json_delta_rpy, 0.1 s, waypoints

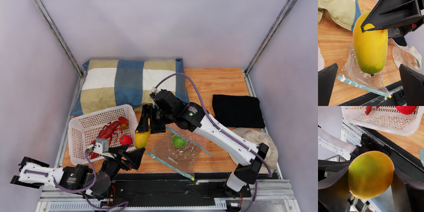R 197 99 297, 16 72 -67, 22 -69 -69, 57. L 125 135 299, 88 -46 -10, -32 -74 59, 91. Camera -87 32 985, 50 0 -87, -1 -100 -1

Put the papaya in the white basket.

{"right": {"position": {"x": -0.2, "y": -0.2, "z": -0.2}, "rotation": {"roll": -0.3, "pitch": 0.1, "yaw": 0.2}, "grip": 0.57}, "left": {"position": {"x": 17.3, "y": -13.2, "z": -3.7}, "rotation": {"roll": 0.0, "pitch": 0.1, "yaw": -0.1}}}
